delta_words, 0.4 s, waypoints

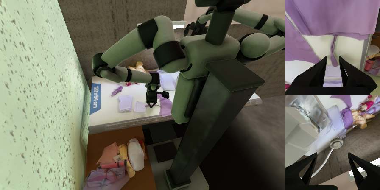R 312 388 874, -10 96 26, -88 -21 42, 89. L 59 724 646, -1 100 -1, 0 -1 -100, 36. Camera 741, 0 70 71, 100 0 0

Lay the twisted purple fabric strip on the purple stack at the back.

L right 1 down 3 away 4 tipaway 0 close 11
